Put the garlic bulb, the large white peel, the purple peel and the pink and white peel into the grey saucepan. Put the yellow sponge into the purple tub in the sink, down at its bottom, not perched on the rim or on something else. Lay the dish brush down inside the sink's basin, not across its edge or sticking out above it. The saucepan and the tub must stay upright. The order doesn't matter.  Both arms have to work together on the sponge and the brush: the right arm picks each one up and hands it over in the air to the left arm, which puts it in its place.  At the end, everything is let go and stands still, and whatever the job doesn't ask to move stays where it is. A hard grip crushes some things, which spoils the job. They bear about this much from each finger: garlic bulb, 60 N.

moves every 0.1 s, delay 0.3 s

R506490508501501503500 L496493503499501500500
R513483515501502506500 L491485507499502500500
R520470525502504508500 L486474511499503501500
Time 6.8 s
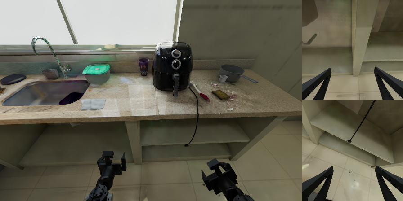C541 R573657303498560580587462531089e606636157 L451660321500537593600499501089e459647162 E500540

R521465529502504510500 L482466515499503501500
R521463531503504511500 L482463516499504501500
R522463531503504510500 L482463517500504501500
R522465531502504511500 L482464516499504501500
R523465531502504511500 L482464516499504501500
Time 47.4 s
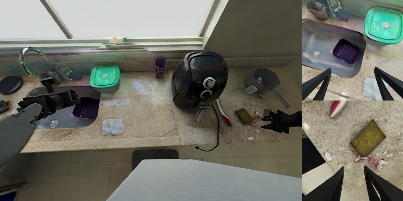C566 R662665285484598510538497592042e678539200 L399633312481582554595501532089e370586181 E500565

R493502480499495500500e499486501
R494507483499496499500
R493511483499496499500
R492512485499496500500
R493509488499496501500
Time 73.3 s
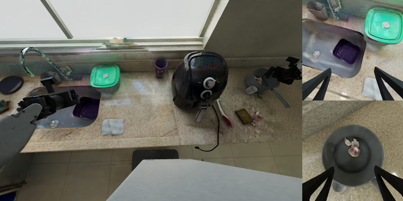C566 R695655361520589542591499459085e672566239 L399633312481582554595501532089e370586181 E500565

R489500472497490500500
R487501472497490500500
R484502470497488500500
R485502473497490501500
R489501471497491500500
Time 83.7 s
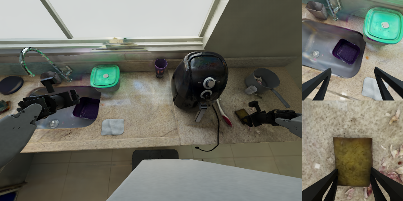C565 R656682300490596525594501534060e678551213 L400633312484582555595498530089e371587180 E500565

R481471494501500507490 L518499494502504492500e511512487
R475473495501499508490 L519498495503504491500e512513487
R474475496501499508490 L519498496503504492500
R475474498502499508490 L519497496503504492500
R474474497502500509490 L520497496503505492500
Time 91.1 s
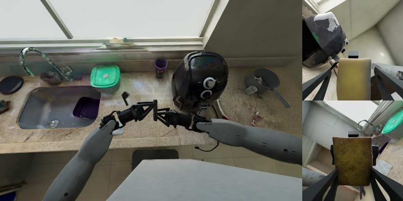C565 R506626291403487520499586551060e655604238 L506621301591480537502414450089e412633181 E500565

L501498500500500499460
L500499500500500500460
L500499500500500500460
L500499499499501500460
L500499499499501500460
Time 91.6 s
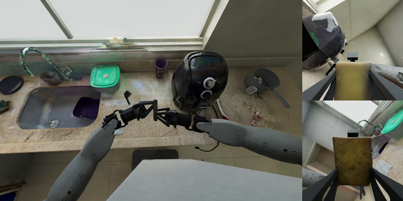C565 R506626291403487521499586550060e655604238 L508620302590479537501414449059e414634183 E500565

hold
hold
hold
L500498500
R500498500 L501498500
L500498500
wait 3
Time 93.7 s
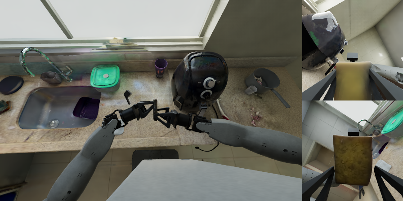C565 R506626291403487520500586551085e655604238 L508620302591479537500413451059e414634183 E500565

R512500497 L487502495
R524502495 L474505490
R534504493 L465509488500499502490
R540506494499501497500 L464511489499499504490
R534504494 L470508491499500504490
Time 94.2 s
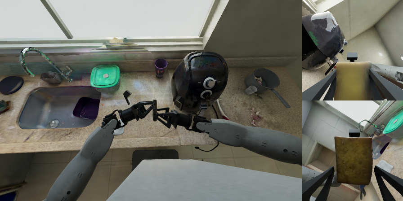C565 R507625290403485519497586551085e656603238 L506620301591478536499414449059e412633182 E500565

R532502495498502493500 L469508496498499508490
R533500495497503489500 L466507500497498513490e476477491
R525498495497502490500 L473505501497498511490
R528498497498503489500 L475504500497499510490
R530498497497504488500e516463481 L472506501497499512490
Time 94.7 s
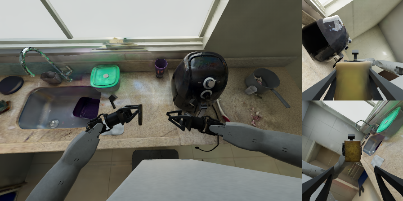C565 R524628288403494522506587548085e666589230 L487625298591490540512413451059e400623175 E500565

R524495496498502491500e512470484 L474505502498498511490
R528499494497503490500 L473505503498498512490
R531504492495503487500 L471505502497499512490e472469502
R525499495497502490500 L475504501497499510490e473469504
R529498497498502490500 L473505502497499512490
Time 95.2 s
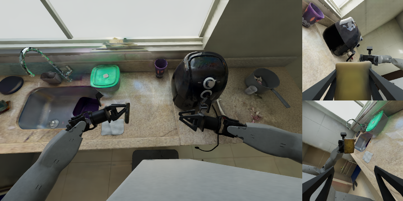C565 R536627288404510527522586546085e673575224 L475627300590507543528415455059e392614174 E500565

R533499499497503488500 L468506504497498514490
R527499499498503490500 L475505502498499510490
R531498498498503490460 L476505501498499510490e483474502
R535500499497503489460 L472506502497498512490e482473502
R531499498498502490470 L473506502497498512490
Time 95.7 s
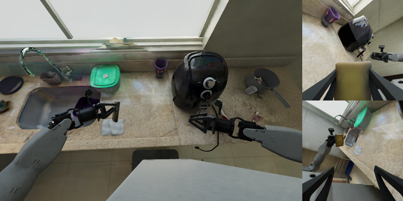C565 R549629285409529530539583539085e677559218 L461629302585526545546421460059e382603174 E500565

R535500501499503489490 L475505502497499511490
R536501500498503489500 L472507502497499512490
R532500499497502491500 L473506502497498511490
R534500500498503490500 L472505503497498511490
R537502501498503489500 L470506503497498512490
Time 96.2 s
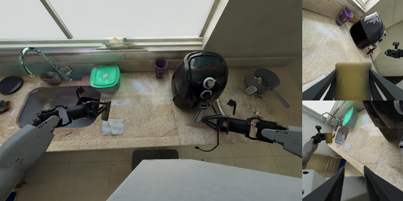C565 R564630285417545532554577534041e678543211 L449631303578543546561429464059e376594175 E500565

R534502500498503490500 L473506503498499511490
R535501501498503490500e496469495 L473505504498498511490
R537502501497503489500e495468496 L471506504497498512490
R535504498497502490500 L473505503497498511490
R536506496496503490500 L473506505498498511490
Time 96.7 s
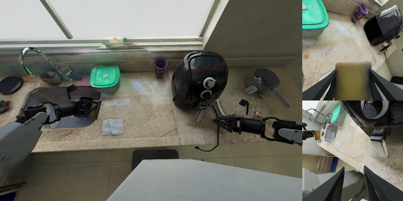C565 R580631286427559534568568529041e677529206 L433634305565560547576442469059e373589175 E500565

R537503499497503490500 L473508505498498512490
R534503499497502491500 L476507505498499511490
R536502499498503490500 L476508506498498512490
R538502500498503489500 L475510508497498513490
R534502499497502490500 L478509507498499511490
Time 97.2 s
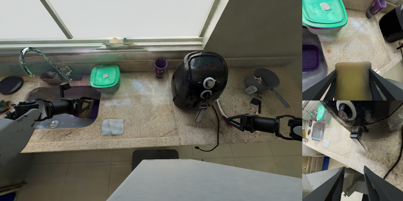C565 R594633286438570534578558523041e675520204 L421638307551573546586456474059e371586177 E500565

R536503500497502490500 L478510508498499510490
R536504500497503489500 L476512510498498511490
R533504499498503490500 L479511510498498510490
R532505500498502491500 L478513513499499508490
R533508500497502490500 L477517515500500505490
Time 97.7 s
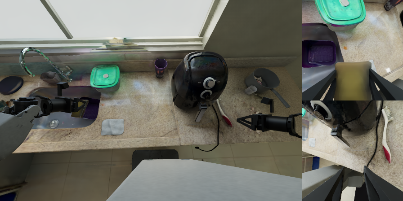C565 R612636286454582533589543517041e673513202 L409645310533584544594474479059e368581182 E500565

R533509500497503490500 L476518515500500505490
R531510500498502492500 L477519516500499505490
R532512499498501493500 L479521519500499505490
R531513499498501494500 L481519519500500505490
R530514500498502494500 L480517522501499505490
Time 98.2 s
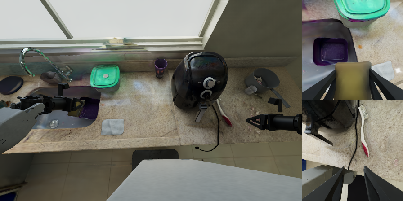C565 R627640287468589532595530512041e673511203 L398656315524588542597483481059e364577190 E500565

R529517500498502494500 L482517525501499505490
R526518499498501495500 L483518525501499505490e500502527
R525520499498501495500e503508510 L481524527501499505490e507523522
R526521499498501494500 L478531531501499506490e513538520
R525520498498501494500 L476537532501499507490e516545520
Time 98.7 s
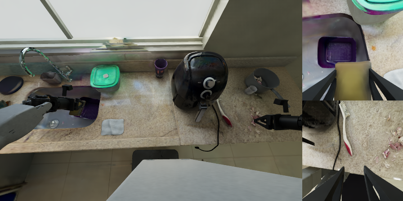C565 R642646288478592531598520509041e673512204 L392667319519590540598488482059e362573200 E500565

R524520499498502495500 L478544534501499506490e520553523
R526520500498502495500 L479551535500499507490e524557527
R525520500499501494500 L480551537500499507490e525556529
R524521500499501494500 L483555538500499506490e527557532
R525522500498501495500 L485559538500499506490e530556535
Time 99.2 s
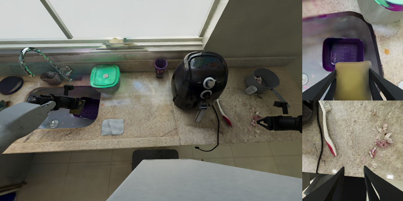C565 R654655289488595529599511505041e675518208 L386675323513591540598493483058e364580204 E500565

R523521500498502495500 L488558536500500505490e530552535
R516520501498501496500 L492555532500500504490e529547533
R508518502 L496548529e526539530
R503516503 L500538524e522530525
R502513502 L501525519e516521519
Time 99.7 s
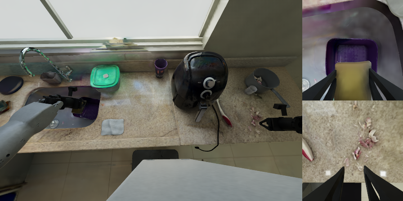C565 R667665290498596527600501502041e677526210 L379690329507592539599499484058e369593210 E500565

R504509502500500499500 L501511514
R502505501 L501500509
R500504502 L498501506
R500505502 L499503504
R501506502 L499505504
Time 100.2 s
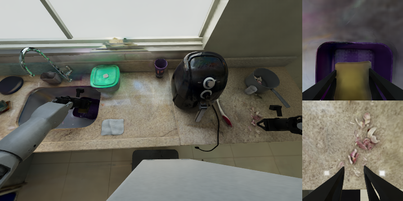C565 R669672290499596526600500503041e678532211 L379705335506592539599500484058e377604218 E500565

R500506501 L502506503
R499506501 L502506503
R500503501 L501503503
L501500503
L501498503
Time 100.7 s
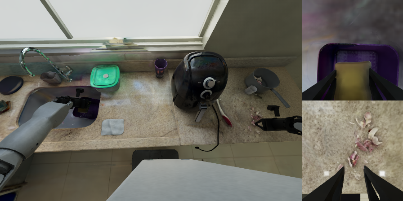C565 R669675291499596527600500503041e678535212 L377707336506592539599501484058e378606220 E500565

L501497502e498495502
L501498501e498495502
L500497501
L496496502
L497497501
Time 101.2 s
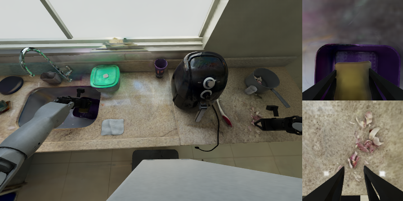C565 R669676291499596527600500503041e678536212 L379710336507592539599499484058e378606220 E500565

hold
hold
hold
hold
hold
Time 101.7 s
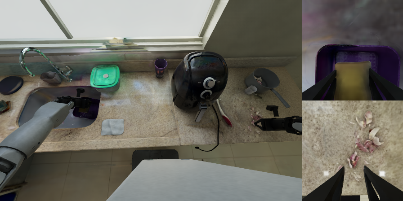C565 R669676291499596527600500503041e678537212 L378708337506592540599501484058e378606221 E500565

hold
R500501502 L502500499
R499504504 L504502498
R498505504 L504503497
R497505502 L506504497
R498504502 L508505496
R500503501 L507505496
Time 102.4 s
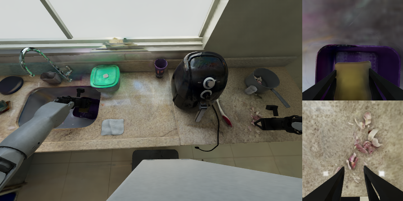C565 R670677292500596527600500503041e678538212 L378708337505591540599501484058e378606221 E500565

R499503501 L507507496
R499503501 L505509497
R499503501 L504509498
R499503501 L503509498
R499503501 L504508499
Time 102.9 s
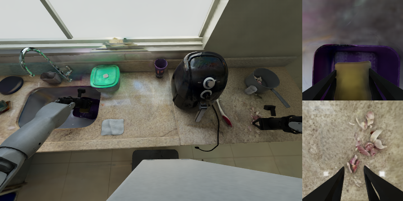C565 R669679293499596526600500503041e678540213 L379710337505591540599501484058e379607220 E500565

R499503501 L504506501
R499504502 L503507501
R499504501 L503508500
R499503501 L504507500
R499503501 L504507500
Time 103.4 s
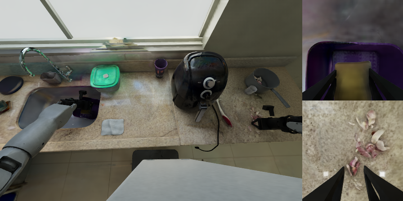C565 R669681294499596526600500503041e678542213 L379714336505592540599501484058e380609221 E500565

R499504501 L504507501
R499503502 L504507501
R498502501500500501460 L504507500
R499500500500500500460 L504508500
R500499500500500500473 L504507500
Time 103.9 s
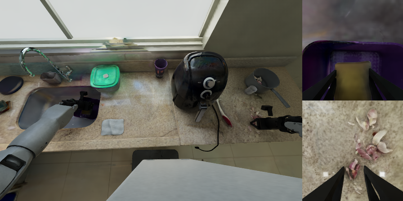C565 R669683294500596526600500503041e678544214 L379717336505592540599501485058e382610222 E500565

R499498500500500500483 L504507500
R499499500500500500483 L504507500
R499499500500500500483 L504507500
L504508500
L504508500
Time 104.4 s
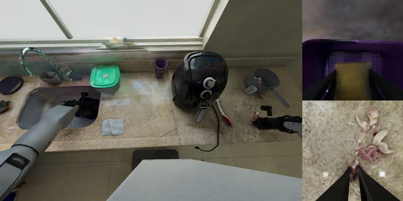C565 R669683294500596526600500503017e678545214 L379720336505592540599501484058e383612223 E500565

L504507500
L504507500
L504507500
L504507500
L504507500
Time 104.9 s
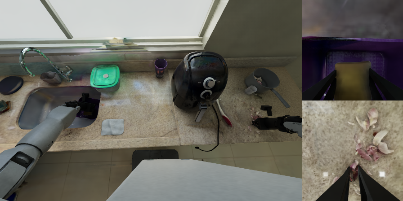C565 R669683294500596526600500503017e678545214 L379724336505592540599501484058e385614224 E500565

L504508501
L504507501
L504507500
L505507500
L504507500
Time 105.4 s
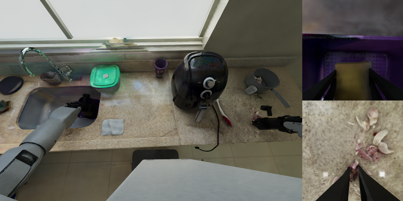C565 R669683294500596526600499503017e678545214 L379727336505592540599501485058e387615226 E500565

L505504500
L504501500
L504500500
L503500500
L503500500
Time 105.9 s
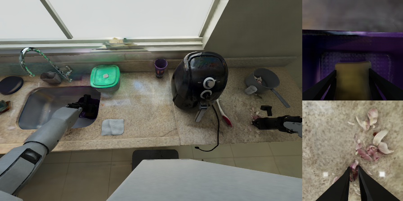C565 R669683294500596526600499503017e678545214 L379730336505592540599501485058e389617227 E500565

L503500500
L502500500
hold
hold
hold
hold
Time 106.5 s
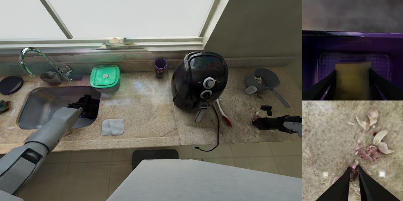C565 R669683294500596526600499503017e678545214 L380730336506592540599501484058e389617227 E500565

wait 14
R500485497 L500498500500500500522
R501471494 L500498500500500500522
R506463504501502500490 L500491499500500500520
R520461515501504497490 L500485498
R519469521502503496490 L499483498
R515476525502503497490 L493479495
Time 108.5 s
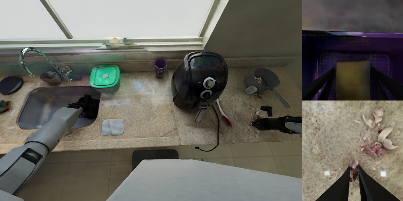C565 R667677292498597525600502502017e678541213 L380730336506592540599500484078e388616226 E500565

R516481527501504498490 L492475493
R515484527501504498490 L495475493
R514484531502504498490 L495474494
R515484531502505498490 L496473493
R515486529502505498490 L497475493
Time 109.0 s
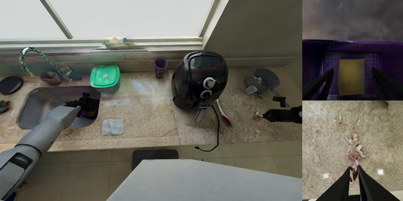C565 R676666303505596527600496496017e678536213 L381721336507591540599500484079e384613223 E500565

R514487530501504498490 L495474493
R515488532501504498490 L496473493
R514489532502505498490 L497475493
R513492532502506497490 L498474492500500500469
R514493533502507497490 L500473491500500499469
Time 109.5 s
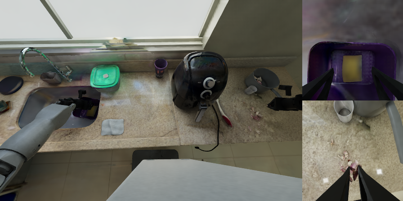C565 R684659319511595528599492488017e678544216 L381707335507591540599500484079e377604218 E500565

R512494532503506498490 L500476490499501500481
R512495533503506498490 L499477490500501499500
R514496533502507496490 L503474491501501497500
R513496534502507497490 L503476490501502496500
R510498535502506498490 L503476489501502496500
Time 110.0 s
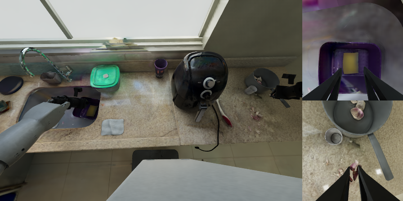C565 R691656334520593529597486478017e677557222 L382695333509591541599498484046e371595214 E500565

R512498535502507497490 L505475489501502496500
R513497534503507497490 L505478489500502497500
R510496535503506498490 L506477489500502497500
R514496535503507497490 L506476489501502496500
R513496535503507496490 L505477488501502496500
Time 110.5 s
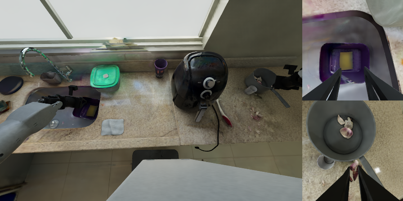C565 R699655349530591529592480465017e672572232 L385683329517588543598491481046e365584210 E500565

R511502535503507497490 L504477489500502497500
R511508535502508497490 L506476489500502496500
R511509531502508497490 L507477490501503496500
R506518525502504499490 L505477489501503497500
R506526519e482507529 L505477489500502497500
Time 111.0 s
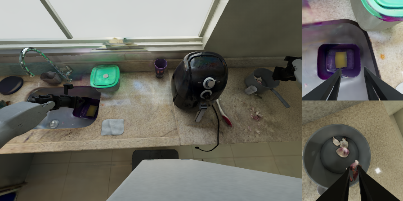C565 R707655365541587528585475453017e664584245 L390671326526585546596482479046e361569209 E500565

R508525514e484503526 L505478490500502497500
R508519509 L503482493
R504513509 L502487493500502499500
R503512506 L503489494
R502513503 L502491495500501499500
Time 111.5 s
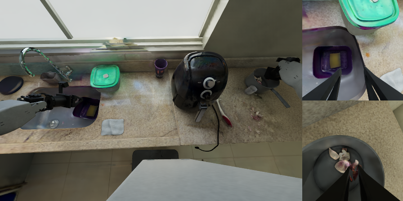C565 R710669372542587526583475450017e655590258 L393661323532582547594477475046e358551213 E500565

R501511502 L502492497
R500506501 L500493499
R501503502 L501494499500500499500
R502503502 L501494499
R502505502 L502494498
